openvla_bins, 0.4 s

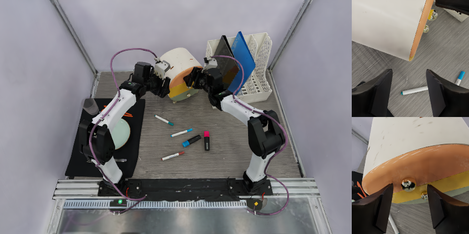R 72 -197 974, -47 -61 64, 83 -5 56, 54. L -57 -147 957, 58 -25 78, 74 56 -37, 53. Camera 963, -3 -50 -87

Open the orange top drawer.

128 128 129 128 128 128 160 128 128 128 128 128 128 156
